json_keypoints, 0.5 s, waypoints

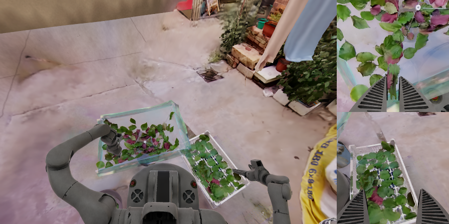R 344 -560 584, 56 14 -82, 24 -97 0, 119. L 456 357 538, 7 10 -99, -29 -95 -11, 27. Camera -68 -20 1695, 64 -1 -77, 0 -100 1
{"right": {"points": [277.3, -577.3, 681.8, 327.2, -492.8, 584.0, 361.1, -627.3, 583.4]}, "left": {"points": [448.4, 344.9, 656.8, 449.4, 334.3, 535.0, 463.2, 378.9, 540.3]}}

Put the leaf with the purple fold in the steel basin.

{"right": {"points": [277.3, -577.3, 681.8, 327.2, -492.8, 584.0, 361.1, -627.2, 583.3]}, "left": {"points": [328.9, 319.6, 649.2, 308.4, 310.2, 529.2, 327.0, 351.1, 531.2]}}
